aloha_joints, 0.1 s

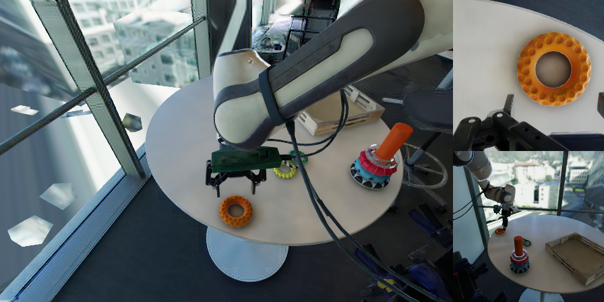R joints 21 47 8 -93 7 129 46, 552 329 40, -24 10 -97, 40 92 -1, 88. Camera 283 505 537, 61 -33 -72, -48 -88 0
[0.359, 0.816, 0.138, -1.615, 0.130, 2.253, 0.801, 1.00]

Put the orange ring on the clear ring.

[0.357, 0.813, 0.142, -1.619, 0.131, 2.257, 0.800, 1.00]
